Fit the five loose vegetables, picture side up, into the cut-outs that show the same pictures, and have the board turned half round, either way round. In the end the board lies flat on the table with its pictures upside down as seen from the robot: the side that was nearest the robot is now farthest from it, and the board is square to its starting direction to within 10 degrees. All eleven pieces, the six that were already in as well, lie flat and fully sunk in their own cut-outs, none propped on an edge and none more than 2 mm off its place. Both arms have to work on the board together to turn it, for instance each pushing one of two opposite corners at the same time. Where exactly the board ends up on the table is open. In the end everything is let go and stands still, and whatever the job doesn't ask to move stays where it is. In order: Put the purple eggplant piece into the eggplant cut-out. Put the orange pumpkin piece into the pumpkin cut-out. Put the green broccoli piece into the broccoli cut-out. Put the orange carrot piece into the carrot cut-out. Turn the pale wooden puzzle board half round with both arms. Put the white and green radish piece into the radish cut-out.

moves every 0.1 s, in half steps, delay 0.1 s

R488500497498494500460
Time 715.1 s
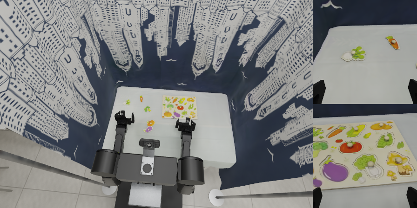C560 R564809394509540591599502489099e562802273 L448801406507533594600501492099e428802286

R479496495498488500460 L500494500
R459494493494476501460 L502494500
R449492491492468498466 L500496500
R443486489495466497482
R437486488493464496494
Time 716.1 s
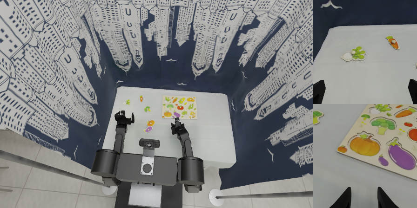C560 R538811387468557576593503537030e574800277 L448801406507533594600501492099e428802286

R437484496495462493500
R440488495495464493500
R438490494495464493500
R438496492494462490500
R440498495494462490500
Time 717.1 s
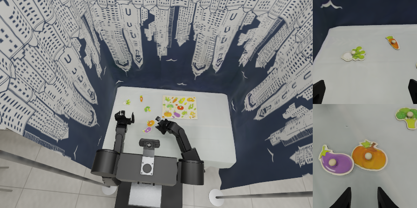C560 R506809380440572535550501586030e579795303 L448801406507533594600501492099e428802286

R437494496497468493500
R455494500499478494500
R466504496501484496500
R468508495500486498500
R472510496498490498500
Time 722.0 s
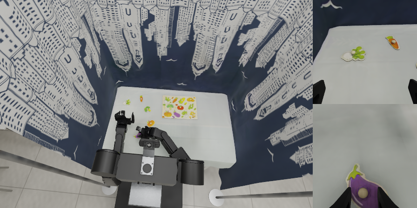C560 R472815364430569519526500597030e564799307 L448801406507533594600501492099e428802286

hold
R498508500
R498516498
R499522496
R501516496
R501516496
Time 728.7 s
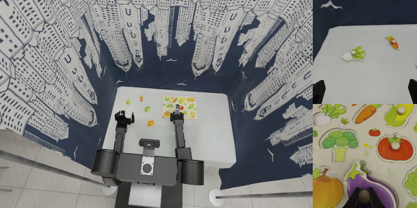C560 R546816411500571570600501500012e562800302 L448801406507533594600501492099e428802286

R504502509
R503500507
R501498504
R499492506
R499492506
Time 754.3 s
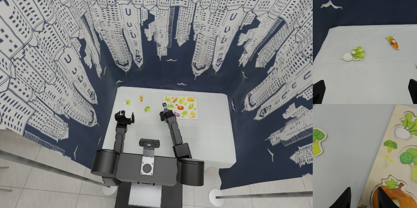C560 R518812412472572564593503538031e563797312 L448801406507533594600501492099e428802286

R437474541501466496500
R437472543501466496500
R431470544502464498500
R428468545503464497500
R425468541502466498500
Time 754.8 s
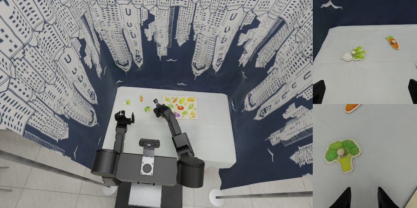C560 R503812418457576549576502565031e563790327 L448801406507533594600501492099e428802286

R432468538502470498500
R450470532502478498500
R463478527504486501500
R469484520506490501500
R472488514506490501500
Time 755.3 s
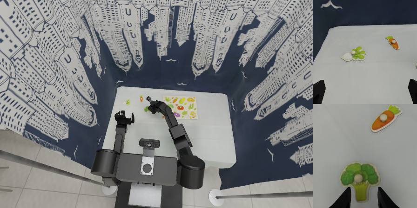C560 R492813422450578537561502579031e559782340 L448801406507533594600501492099e428802286

R472482516506492501500e497474530
R481472520506494499500e502474529
R487470520508496500500
R492474519510500502500
R491480512508498502500
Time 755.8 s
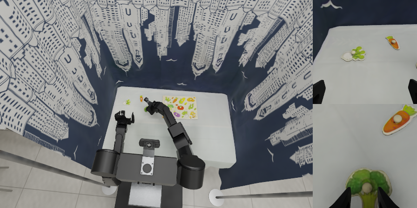C560 R488816422448578534558503582031e558780342 L448801406507533594600501492099e428802286

R492486510506498499500
R493484513506500499500
R491478512508500502500
R489470512508498502500
R491472512508498500500e504488511
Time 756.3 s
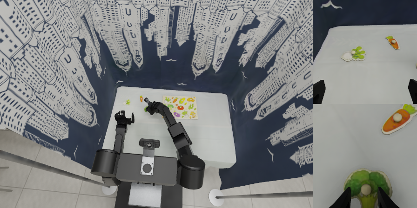C560 R488818422448578535558502581031e558780343 L448801406507533594600501492099e428802286

R489470512508498502500
R491468512508498502500
R497472514505500503500
R497478512
R498480510
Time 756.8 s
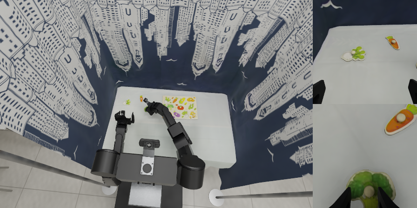C560 R487818422448578535558501582031e558780343 L448801406507533594600501492099e428802286

R499490504
hold
hold
hold
R502508500
R502516500
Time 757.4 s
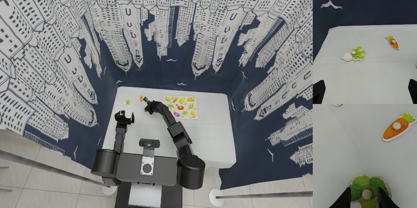C560 R486815423447577536557501582031e558779344 L448801406507533594600501492099e428802286

R504522501
R504524499
R506528499
R506526499
R506522499
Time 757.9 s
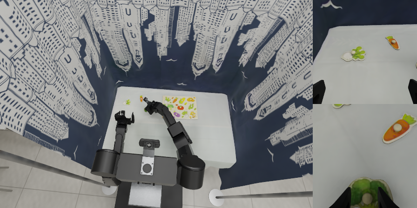C560 R485817423446575537558501582031e558779344 L448801406507533594600501492099e428802286

R504516499
R504512499
R502510498
R502510498
R502508498
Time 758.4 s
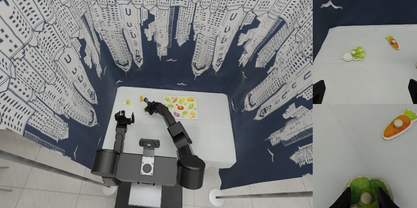C560 R486819423447576537558501582031e558779344 L448801406507533594600501492099e428802286

R500504498
hold
Re505494505
Re505494505
hold
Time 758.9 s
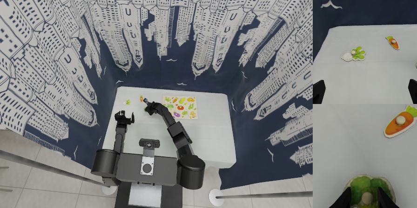C560 R485820423448577536557500582031e558779344 L448801406507533594600501492099e428802286

R507494506
R503496505
hold
hold
R500500500500500500475
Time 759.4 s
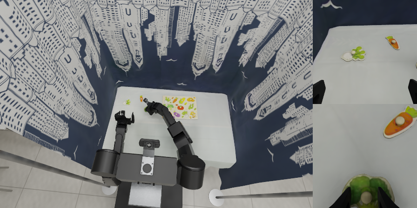C560 R486820423447577536557500582031e559778344 L448801406507533594600501492099e428802286

R500502498500500500475
R500502500500500500487
hold
hold
hold
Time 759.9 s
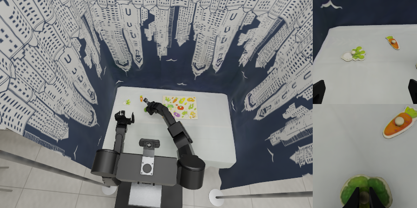C560 R486819423447577537557500582011e559779344 L448801406507533594600501492099e428802286

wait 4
R502480500503500505490
R502462500506502510490
R529460507508516510490
R547460509508528508490
R563486502503534505490
R567502501500536502490
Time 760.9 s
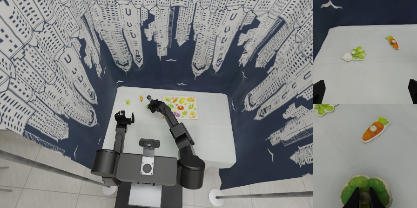C560 R493812427450573547568500573011e562781341 L448801406507533594600501492099e428802286

R570502506500538500490
R570496508500538500490
R570498506500538500490
R570500506500538498490
R571502504498538500490
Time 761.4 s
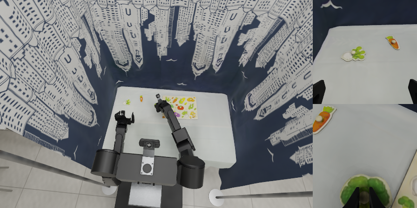C560 R511812430469574560589501545011e564786334 L448801406507533594600501492099e428802286

R570502506498538500490
R568500507500536500490
R552500504500530500490
R539504499500522500490
R526508496500516502490
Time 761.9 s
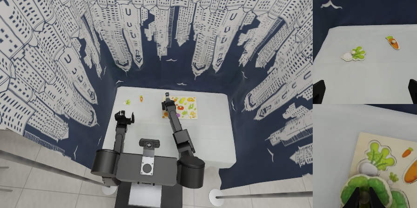C560 R528812433489575566599500516011e565788331 L448801406507533594600501492099e428802286

R522512493498514502490
R518514494498512502490
R512514492498510500490
R504512493500506500490
R496516489
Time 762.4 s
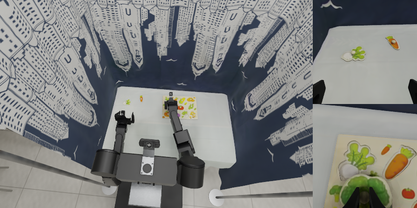C560 R535812434496574567600500506011e565788330 L448801406507533594600501492099e428802286

R497522487
R497526485
R501526486
R501526486
R501520486
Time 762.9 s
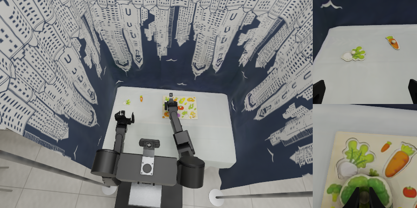C560 R535814433496574567600500505011e564789329 L448801406507533594600501492099e428802286

R501516488
R500512490
R500510492
R500510492
R500510492
R500510492
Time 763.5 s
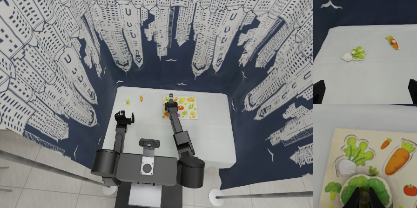C560 R535815432496574567600500505011e564789328 L448801406507533594600501492099e428802286

R499504496
hold
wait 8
R501504496498500500490
R504508493
R506510493
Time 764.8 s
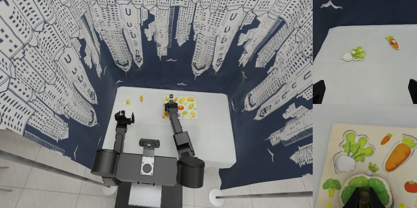C560 R535817432496575566600500505011e564790327 L448801406507533594600501492099e428802286

R508514494
R507508497
R507506497
R507504497
R507504497
R507504497
R505504497
R503504497
R503504497
R502504498
